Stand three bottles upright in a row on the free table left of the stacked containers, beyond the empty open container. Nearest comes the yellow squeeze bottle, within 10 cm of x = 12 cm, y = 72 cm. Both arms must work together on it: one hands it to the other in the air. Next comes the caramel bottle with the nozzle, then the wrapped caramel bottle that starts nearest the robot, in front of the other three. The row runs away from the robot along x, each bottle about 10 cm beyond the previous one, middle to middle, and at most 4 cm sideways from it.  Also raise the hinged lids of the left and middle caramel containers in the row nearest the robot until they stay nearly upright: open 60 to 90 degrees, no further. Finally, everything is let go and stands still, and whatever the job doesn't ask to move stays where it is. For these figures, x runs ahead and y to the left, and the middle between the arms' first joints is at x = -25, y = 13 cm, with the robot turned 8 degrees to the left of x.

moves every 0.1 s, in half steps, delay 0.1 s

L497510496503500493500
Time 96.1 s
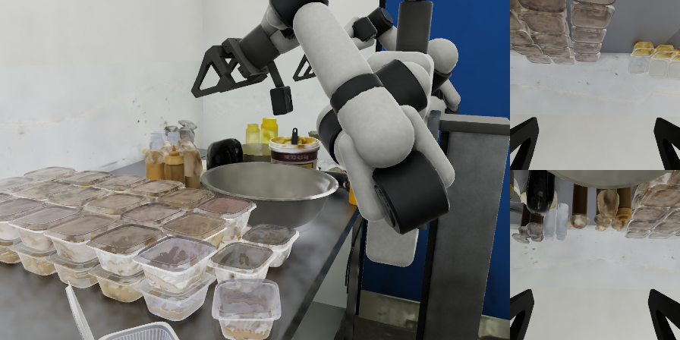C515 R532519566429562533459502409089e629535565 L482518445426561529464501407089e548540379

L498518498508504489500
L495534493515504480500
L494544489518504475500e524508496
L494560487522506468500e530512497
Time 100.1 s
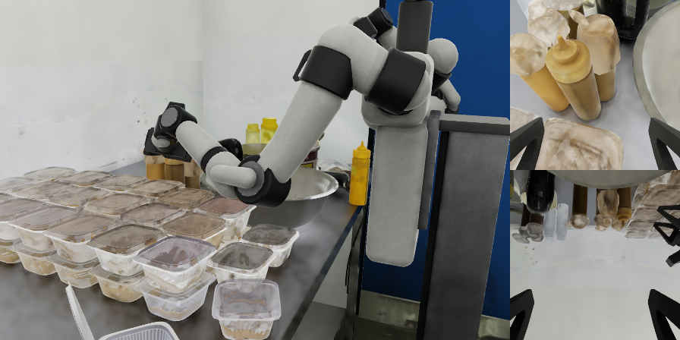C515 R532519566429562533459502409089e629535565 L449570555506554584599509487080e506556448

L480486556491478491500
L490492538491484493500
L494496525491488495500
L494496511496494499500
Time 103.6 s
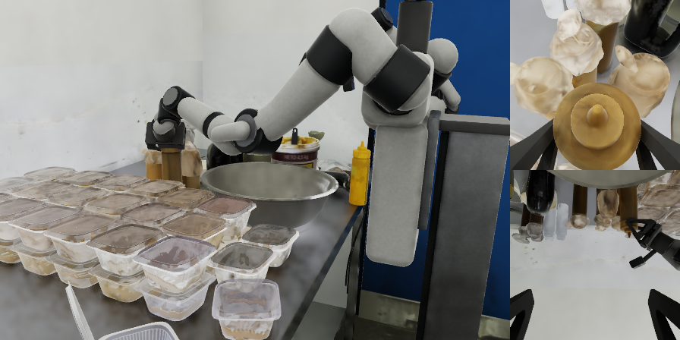C515 R532519566429562533459502409089e629535565 L443571575500563578600499500056e504539473

L498368474506498501490
L478390449502494500490
L457406428500490500490
L437430406498484502490
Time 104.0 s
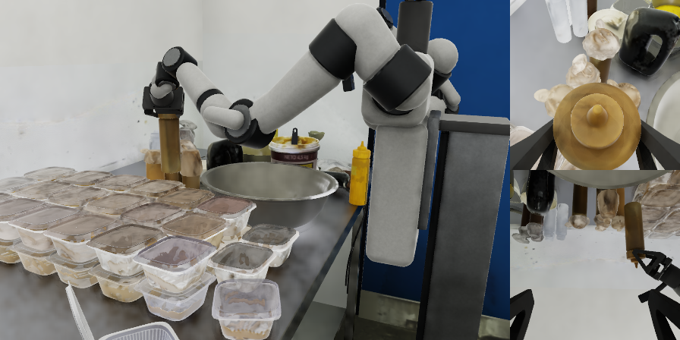C515 R532519566429562533459502409089e629535565 L441544568498560580600499503056e500535468

L437444402498482500490
L442460400500484498490
L442466396500484500490
L441472392500482500490
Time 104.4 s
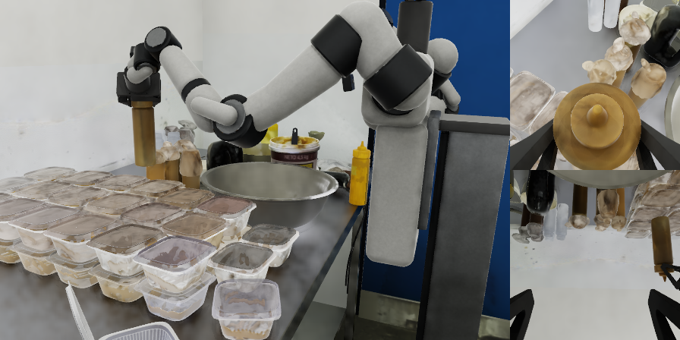C515 R532519566429562533459502409089e629535565 L428536548487561578599500516056e496532458

L443482389500482498490
L447488389500482498490
L448490386500482498490
L450490386502482498490
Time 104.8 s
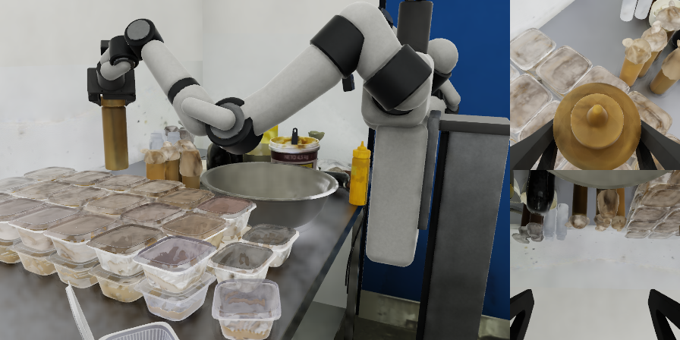C515 R532519566429562533459502409089e629535565 L416534526477562575596501529056e494533447

L452490386502482498490
L458494383502482498490
L462496384502482500490
L464498382500480500490
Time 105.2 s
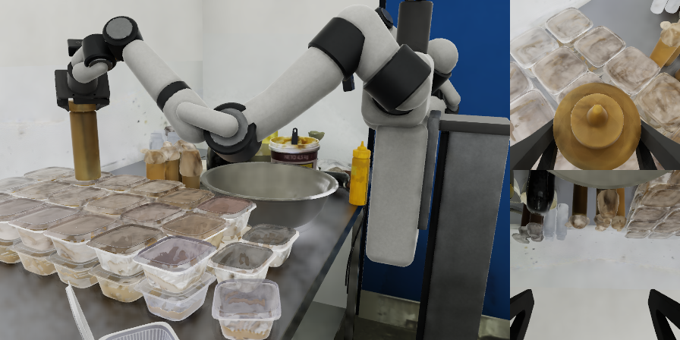C515 R532519566429562533459502409089e629535565 L406534503467562572591500541056e494534436

L468500381500480500490
L472502381502480500490
L474506381502480500490
L480514382500482500490
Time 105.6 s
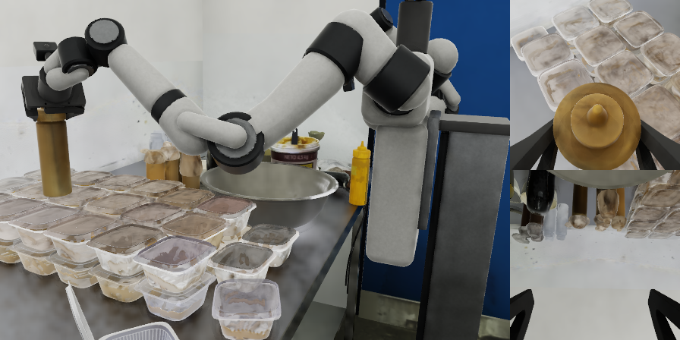C515 R532519566429562533459502409089e629535565 L398536478456562566584501555056e496537427

L485518385500482502490
L492536392500482502490
L497554399500484502490
L507578416502486500490
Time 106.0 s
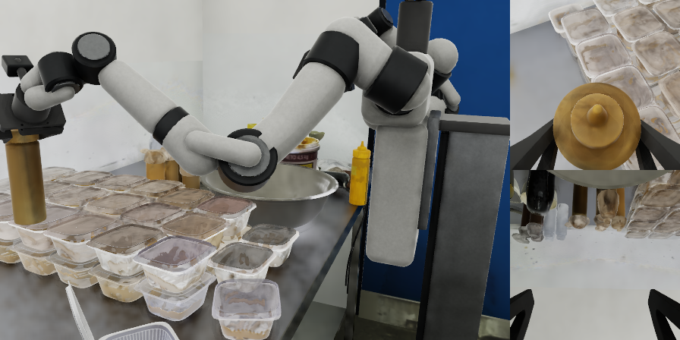C515 R532519566429562533459502409089e629535565 L395543455448562559575501566055e501543419

L515590423502484498490
L521588438502486498490
L522582448502488500490
L521564464502492502490
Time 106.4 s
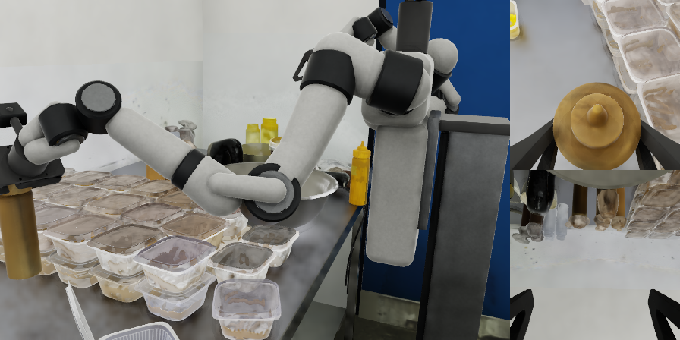C515 R532519566429562533459502409089e629535565 L399562439443563553568500574055e509554416

L518554473502494502490
L511532482
L508516485503496504490
L501496496
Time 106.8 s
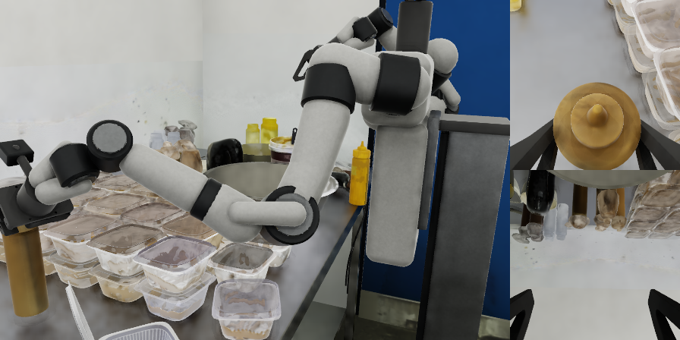C515 R532519566429562533459502409089e629535565 L403575433441563550564499577055e515562415

L498486500
L496482503
L496482503
L496482503
L496482501
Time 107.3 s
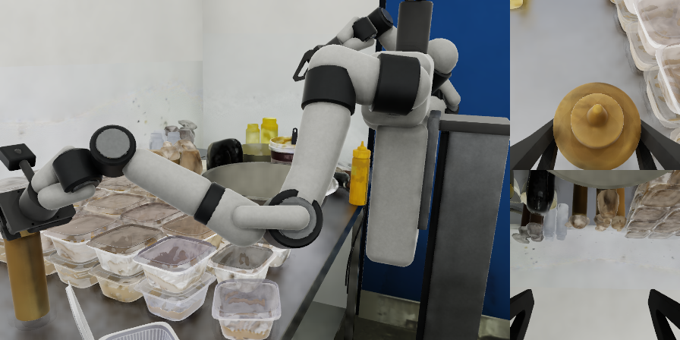C515 R532519566429562533459502409089e629535565 L403576433440563550564499577055e516563415

L496486501
L496490501
L498494502
hold
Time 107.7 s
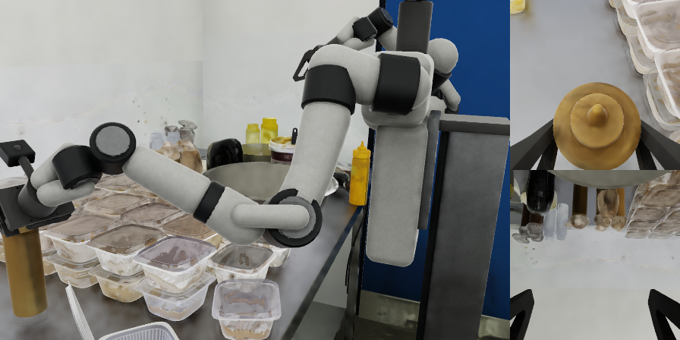C515 R532519566429562533459502409089e629535565 L403574433440562550564499577055e516563415

hold
hold
L500512500
L500524500500498500490
L500538498
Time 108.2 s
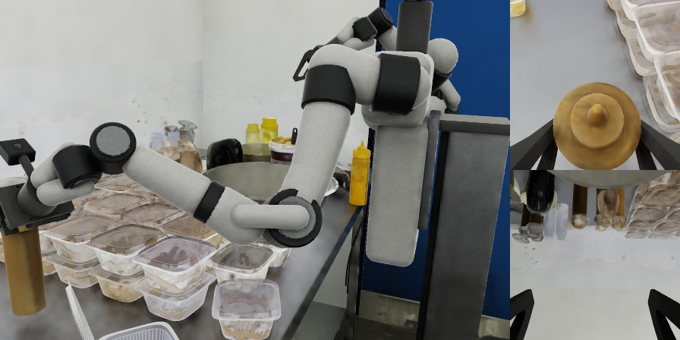C515 R532519566429562533459502409089e629535565 L402574433439561550564500577055e516563416

L503552495499496496490
L503542495
L504530499
L500516500500498498520
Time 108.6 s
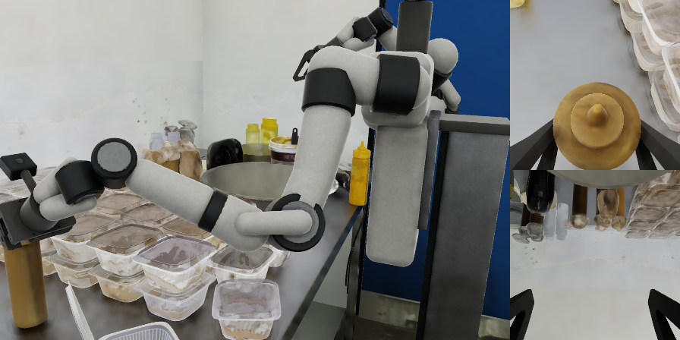C515 R532519566429562533459502409089e629535565 L402580433438561550563500578055e518565417

L500512500500498498520
L502512500498500498517
L504516497
L507524495499498494500
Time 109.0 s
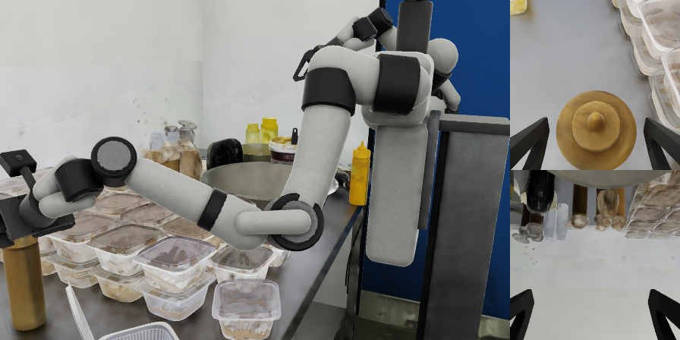C515 R532519566429562533459502409089e629535565 L402578433437560550563501578073e517565418

L506520497
L506516497
L504514497
L502510498
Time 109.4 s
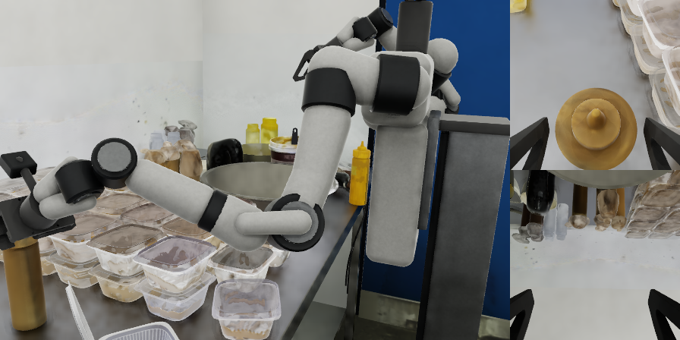C515 R532519566429562533459502409089e629535565 L402579433438560550562501578073e518565418

L502506500
hold
hold
hold
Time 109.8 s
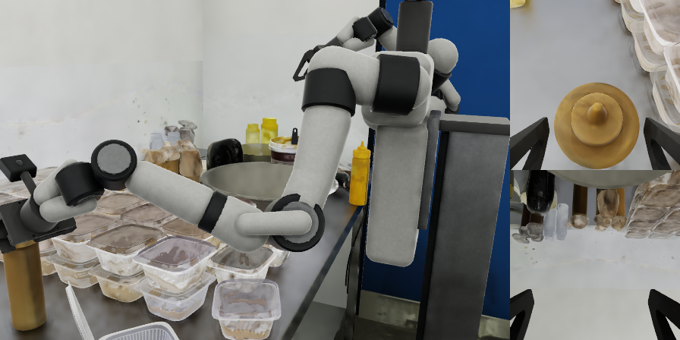C515 R532519566429562533459502409089e629535565 L402580433438561549562500578073e518565417

hold
L509486495
L519472489
L530452471
L537438452
L542430494501506504500
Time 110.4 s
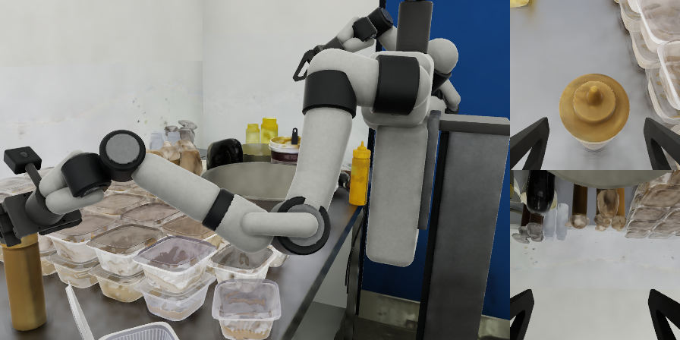C515 R532519566429562533459502409089e629535565 L406575429438561548561500579073e520566415

L545428546501514504500
L535446598505520503500
L522470618504520501500
L514490631506520499500
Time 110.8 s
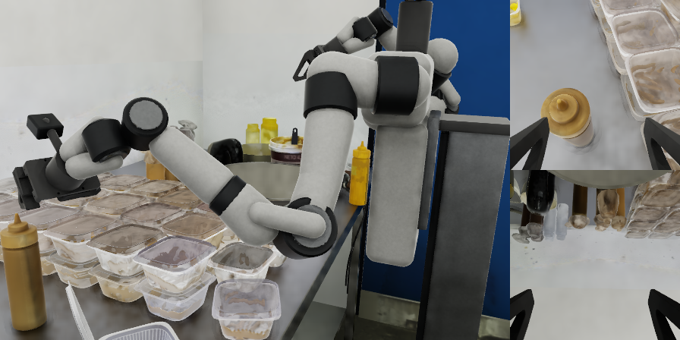C515 R532519566429562533459502409089e629535565 L414564439441561553567501574073e521565412

L509490628508518501500
L509488626507518503500
L511492626506516501500
L513494625506516501500
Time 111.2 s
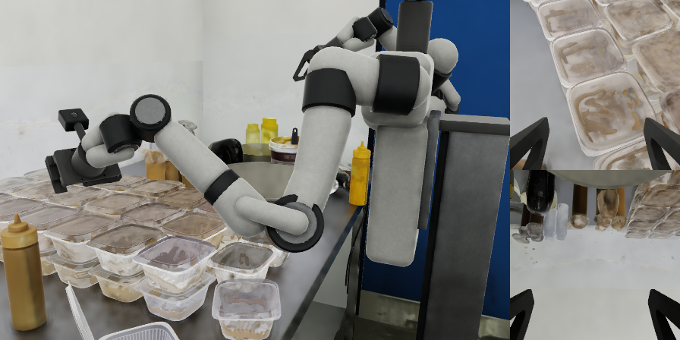C515 R532519566429562533459502409089e629535565 L417565465450559563577497564073e518566419

L513494623506516501500
L516498621504514499505
L518498621502514500505
L522496620502514500500
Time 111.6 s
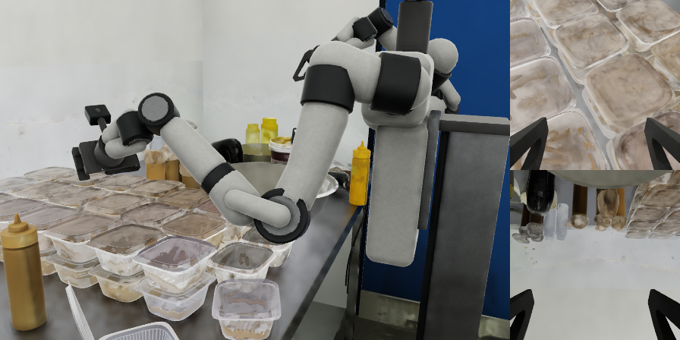C515 R532519566429562533459502409089e629535565 L421566491458558569584495555075e514566429

L524496620502514500500
L530496619502514500500
L534494620502514502500
L538492618502514502500
